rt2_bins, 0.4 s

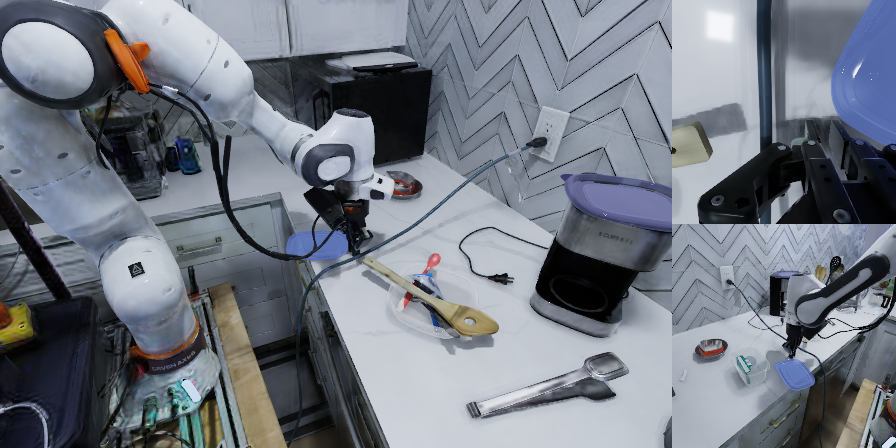R 442 25 18, 0 0 -100, -1 100 0, 17. Camera 125 -547 544, 35 75 -56, 89 -45 -4

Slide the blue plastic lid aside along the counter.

0 129 128 128 128 128 128 205
